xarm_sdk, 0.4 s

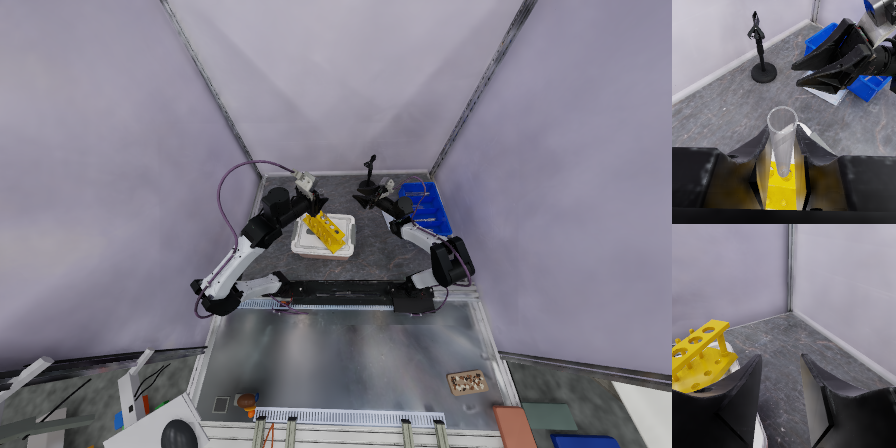R 349 -49 313, 48 84 27, 87 -49 0, 36. L 248 82 418, 73 -67 -16, -68 -74 -1, 17. Camera -164 12 955, 49 4 -87, 1 -100 -4
right.set_servo_cartesian([349.3, -49.1, 312.8, -0.9, -74.6, -118.8])
right.set_gripper_position(356)
left.set_servo_cartesian([248.2, 81.6, 418.1, -175.1, -80.6, -47.5])
left.set_gripper_position(169)

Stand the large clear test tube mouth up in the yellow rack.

right.set_gripper_position(360)
left.set_servo_cartesian([245.3, 81.1, 408.7, -170.1, -79.9, -52.9])
left.set_gripper_position(0)
